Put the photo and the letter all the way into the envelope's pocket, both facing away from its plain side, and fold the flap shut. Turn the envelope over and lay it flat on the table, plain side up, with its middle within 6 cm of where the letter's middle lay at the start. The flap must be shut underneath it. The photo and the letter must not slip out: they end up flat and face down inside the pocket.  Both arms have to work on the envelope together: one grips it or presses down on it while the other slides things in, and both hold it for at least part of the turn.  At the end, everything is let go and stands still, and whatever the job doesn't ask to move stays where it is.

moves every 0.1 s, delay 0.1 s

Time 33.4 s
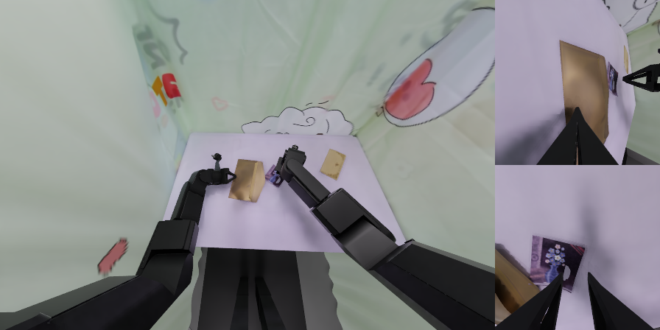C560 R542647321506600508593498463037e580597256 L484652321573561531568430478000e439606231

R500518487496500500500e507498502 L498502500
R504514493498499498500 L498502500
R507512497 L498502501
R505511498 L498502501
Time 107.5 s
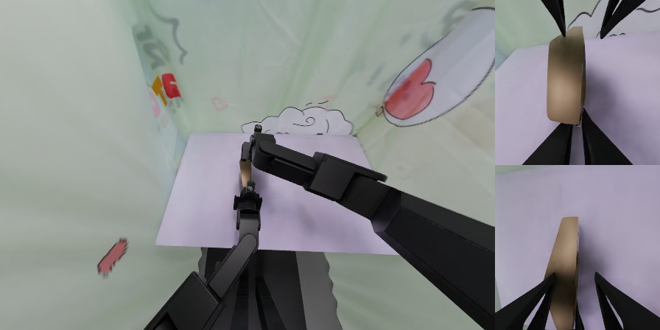C560 R502625329485595527599517497059e573579287 L497639303497549587599512496012e450606206

R499511499
R500509501 Le493502509
R499510500 Le492502509
R499512499
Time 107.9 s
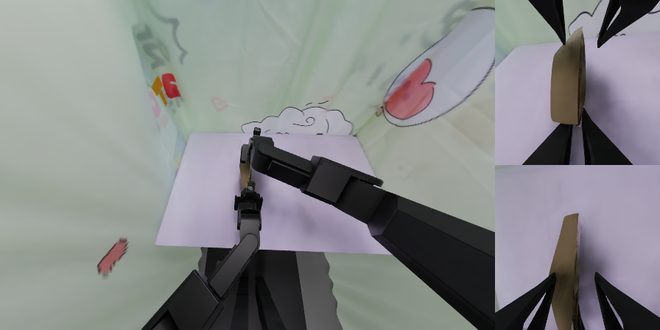C560 R501628329485595526599517497059e572581285 L498639303497550587599510497012e450606207

R498512499 L498501499
R499509499 L498502499
R499506498499500500495 L499502499
R500504499500500500495 L499502499
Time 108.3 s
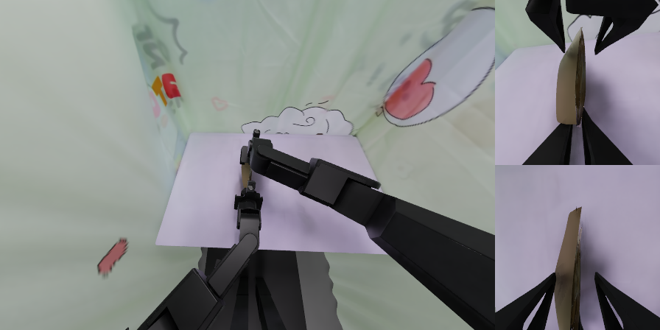C560 R501630329485595526599517497058e571582284 L498639303498549587599511497012e448606208

R500504499499501500490
R500504498499501500490
R500504499499500500490
R499504499499500500490
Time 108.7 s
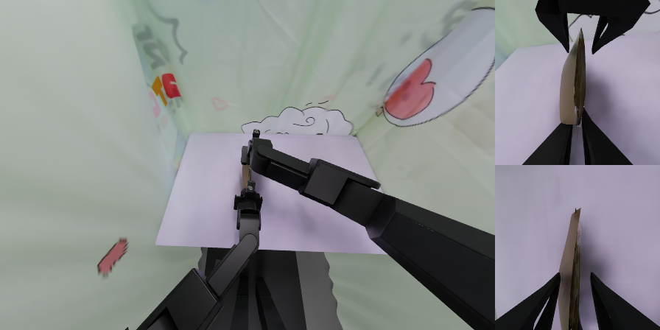C560 R501631329485595526599517497044e571582284 L498639303497549587599511497012e448606208

R500503500500501500490
R501502500500501500490
R502502499500500499490
R502502500500500499490 L498501501
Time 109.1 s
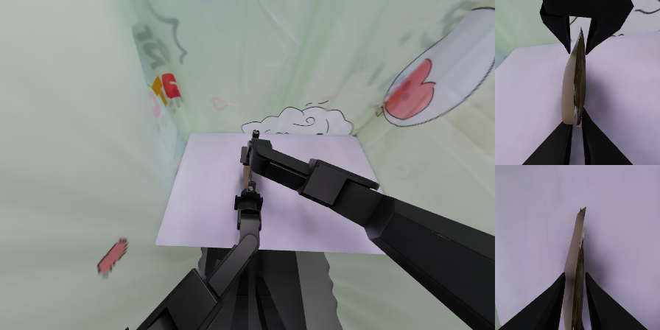C560 R500631329484595526598517497028e571583283 L498639303498549587599511496012e448606208

R501502500500500500490 L498501501
R501501501500500500490
R501501500500500499495
R500501500500500500495
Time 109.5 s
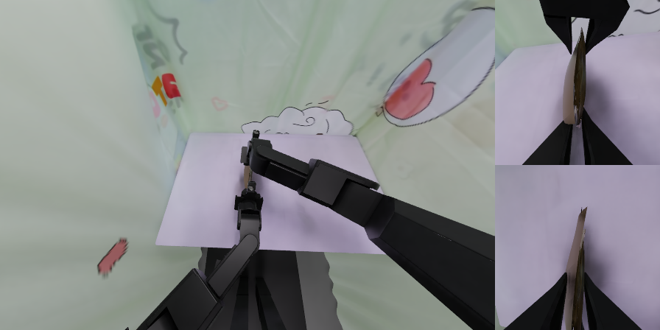C560 R501631329484595526598517497025e570582284 L499639303498549587599511496012e448606208

R499501500500500500495
R500500501500500500505
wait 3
R501500501500499493500 L504500502500499493500
R503499502500499487500 L508499502500499486500
R501500502500498484500 L507498504500499485500
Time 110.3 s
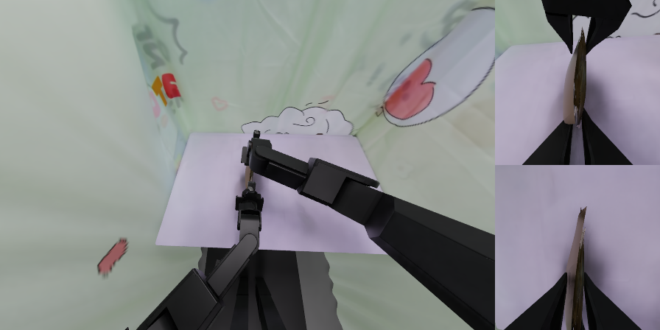C560 R502631329490596525599511495024e569580286 L500639303502550587600504496012e448606208

R500500503501497483500 L505498504500498485500
R500500502500497483500 L506498503500497484500
R500501501500497483500 L507498502499497484500
R501502501500497484500 L507498502499497484500e502501498
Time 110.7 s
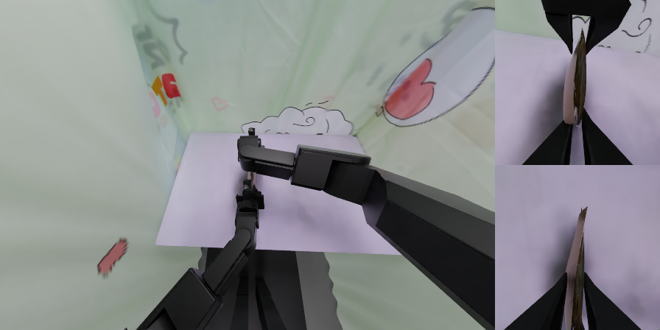C560 R504630331513596524599488496024e561571295 L504639305513548587598482495012e448606208

R503502501500497483500 L509499501499497484500e502501498
R505502502500498483500 L511500500499498485500
R503502502501497483500 L510499502500498484500
R503503502501497483500e463475510 L508501502499497484500
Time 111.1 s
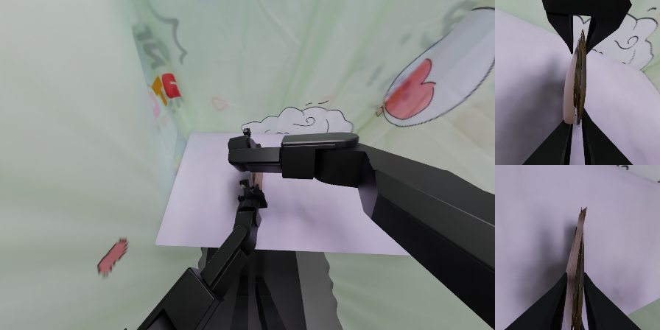C560 R506630331534591523594466497024e550562301 L508638305523545586591459497012e448606207

R505504503500497483500e461476507 L510501502499497484500
R508501504501497487500 L512499502500497489514e507502502
R511503502501499493500 L513502501499498495509e506502506
R515503502500500495500 L518502500500501496500
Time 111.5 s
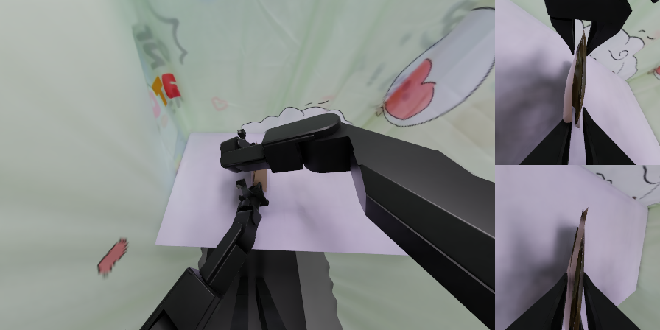C560 R507630332549583526586449500023e538554304 L511637306527540587582443500018e449606207

R516503502500500495505 L519501501500501496500
R516502502500500496500e500491504 L520500495500500496500
R517501503500500496500e500490505 L522499490500499495500
R516498506501498495500 L523499479499500494517e508500491
